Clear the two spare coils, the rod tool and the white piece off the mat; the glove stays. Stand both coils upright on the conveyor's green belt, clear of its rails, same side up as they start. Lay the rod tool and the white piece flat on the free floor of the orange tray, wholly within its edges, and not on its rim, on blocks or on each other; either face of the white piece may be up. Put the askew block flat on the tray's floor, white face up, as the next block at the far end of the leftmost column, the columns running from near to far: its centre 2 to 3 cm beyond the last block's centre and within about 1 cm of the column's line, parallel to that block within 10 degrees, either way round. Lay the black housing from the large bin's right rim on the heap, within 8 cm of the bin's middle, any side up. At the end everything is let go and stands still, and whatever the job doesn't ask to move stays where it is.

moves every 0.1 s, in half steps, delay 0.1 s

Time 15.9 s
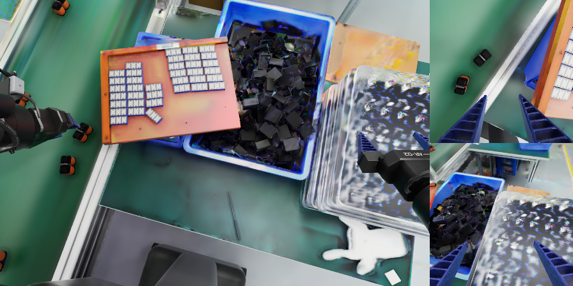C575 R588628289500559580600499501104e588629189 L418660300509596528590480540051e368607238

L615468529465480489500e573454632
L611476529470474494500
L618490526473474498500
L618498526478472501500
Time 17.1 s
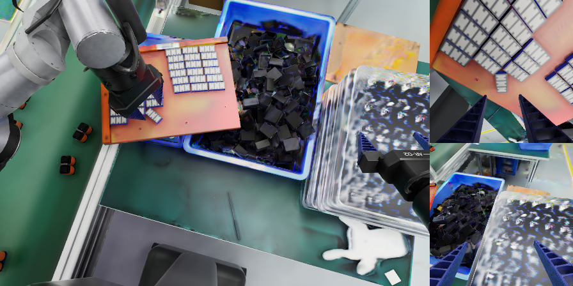C575 R588628289500559580600499501104e588629189 L465657309507600494566500576051e408599279

hold
hold
L500520498500498500483
L501540494500496500483
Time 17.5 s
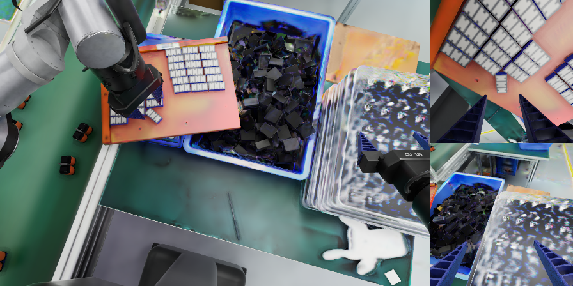C575 R588628289500559580600499501104e588629189 L465657310507600494565500576047e407599279

L500540492498496500490
L501530494e492488500
L502520498e490476502
L495512503
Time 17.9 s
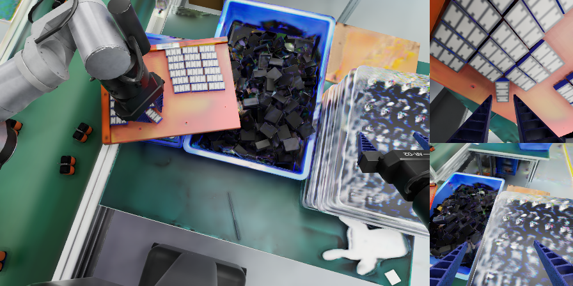C575 R588628289500559580600499501104e588629189 L466664308507600494564500577034e406600278

L498506500
hold
hold
hold
L500502500500500500465
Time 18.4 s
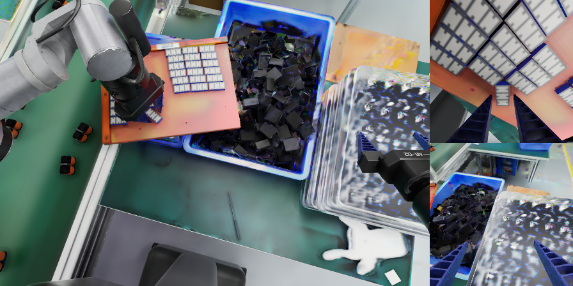C575 R588628289500559580600499501104e588629189 L465665309507600494564500577034e406599278

L500500500500500500465
L500500500500500500480
L500500500500500500484
L500500500500500500484
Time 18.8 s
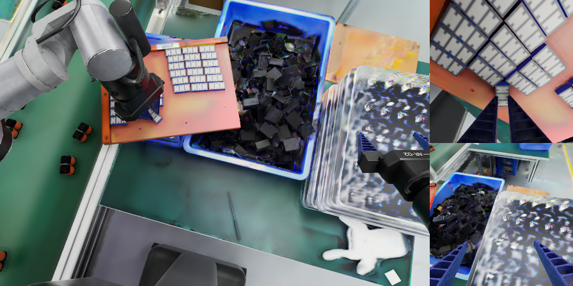C575 R588628289500559580600499501104e588629189 L465665309507600494564500577016e406598278

L500500500500500500484
L489478515500492500490
L480454529500484500490
L458454562502464500490
L442470584502450500490
L430484595500444500490e498468502
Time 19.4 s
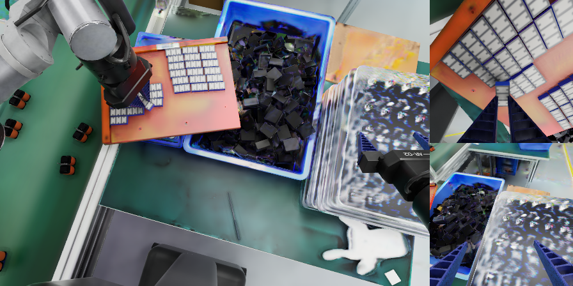C575 R588628289500559580600499501104e588629189 L459658317508600495549500587016e405595279

L435488596500444498490e509470506
L433496590500446500490
L442504582500450500490
L456512563500462500490
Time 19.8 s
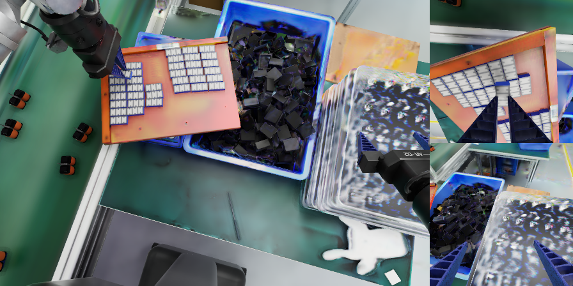C575 R588628289500559580600499501104e588629189 L445657336509600499512500599016e407590280

L467516548500472500490
L483516526500484500490
L494514511500492500490
L499508504
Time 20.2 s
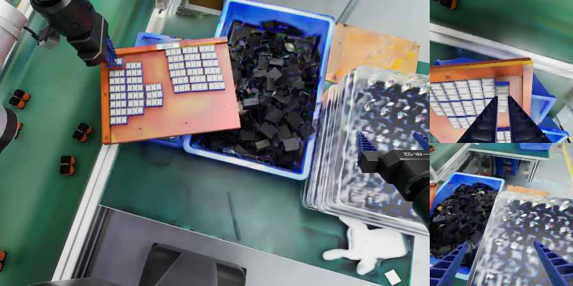C575 R588628289500559580600499501104e588629189 L439660344509600500495500600016e413590282

hold
hold
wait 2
L504506501
L504514499
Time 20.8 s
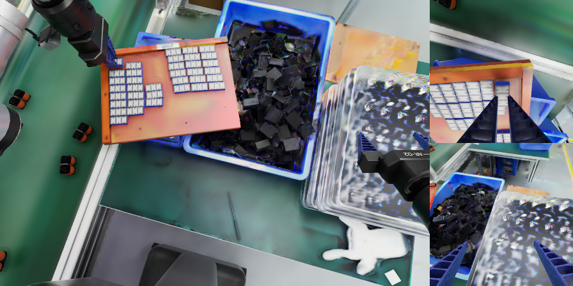C575 R588628289500559580600499501104e588629189 L439661344509600500493500600016e414590282

L502516498
L498516498
L500514498
L498512498
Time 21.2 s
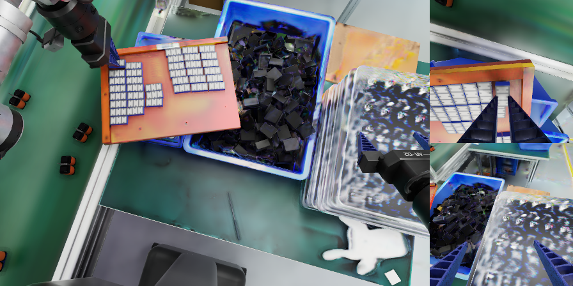C575 R588628289500559580600499501104e588629189 L440663345509600501494500600016e414591282

L498508498
L500504498
L500504498
L498504498
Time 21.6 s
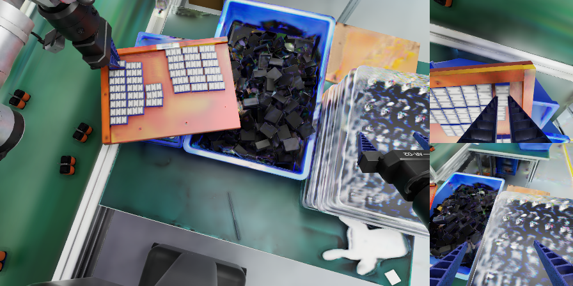C575 R588628289500559580600499501104e588629189 L440664345509600501494500600016e415592282

L498504498
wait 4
L500500500500498500514
L500500500500498500506
hold
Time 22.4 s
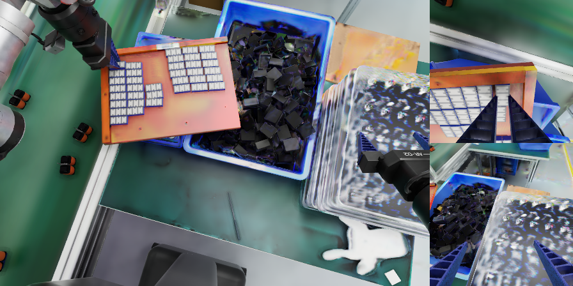C575 R588628289500559580600499501104e588629189 L440665344509600500493500600021e415592282

hold
hold
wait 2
L500476500
L500450500
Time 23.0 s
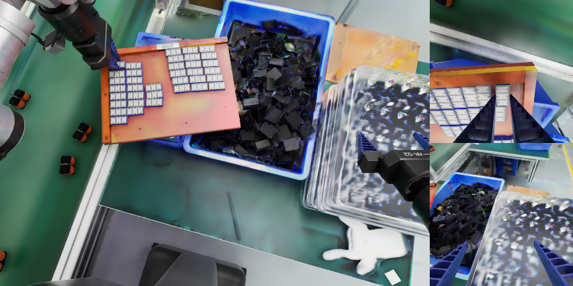C575 R588628289500559580600499501104e588629189 L440665344509600500493500600022e414592282

L491434496
L479434490
L462436484
L457436481
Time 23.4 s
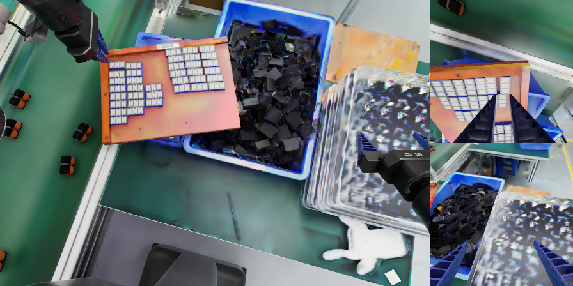C575 R588628289500559580600499501104e588629189 L435652342509600500492501600022e409587281

L462452484
L473470487
L490486492
L497494497
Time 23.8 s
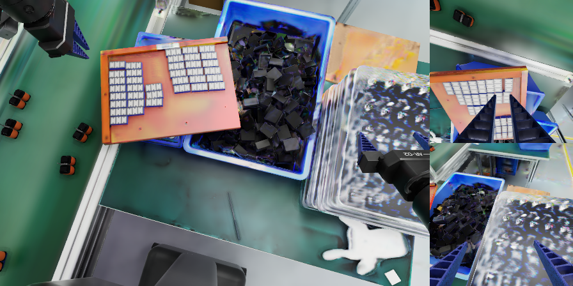C575 R588628289500559580600499501104e588629189 L428644340509600501492500600022e402583278

hold
hold
hold
hold
R509506476498504502460
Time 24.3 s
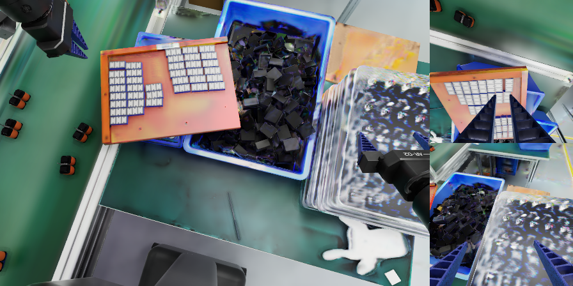C575 R588628289500559580600499501104e588629188 L428643339509600501493500600022e402583278

R518512451497508505460
R531522416495514507462
R541526393494518509481e486500395
R546532382492522510492e477494382
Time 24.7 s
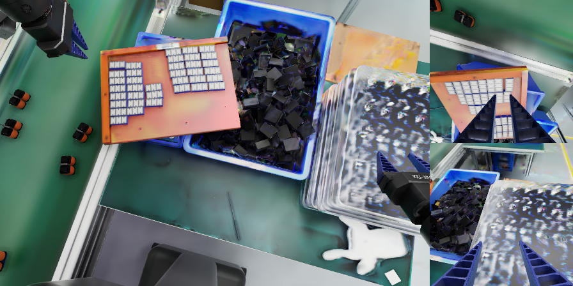C575 R592632276503562579600503494056e585631179 L428643339509600501493500600022e402583278

R550534379491524508500
R548540381492526510500
R549542383490528510500e443496406
R547552386488532509500e442488410
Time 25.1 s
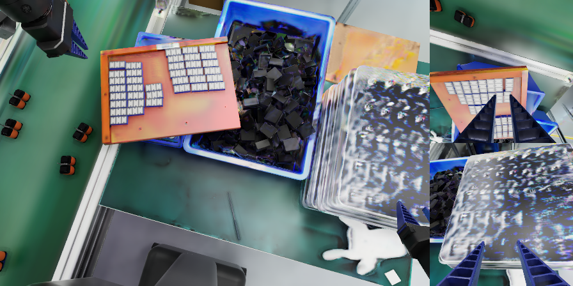C575 R602639252511567574597510477052e577632158 L428643339509600501493500600022e402583278

R548560388487536507500
R545578403483542506500
R544590417480546504500
R534602429480544504500e450510478
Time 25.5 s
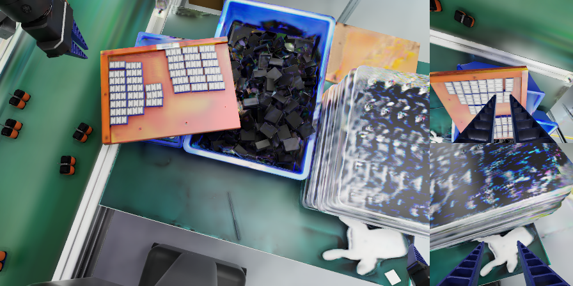C575 R613654230528575560585510448052e565632145 L428643339509600501493500600022e402583278

R532606432481544506500e454512487
R527612437483542508500
R528614441485540507500
R522612452488534509500
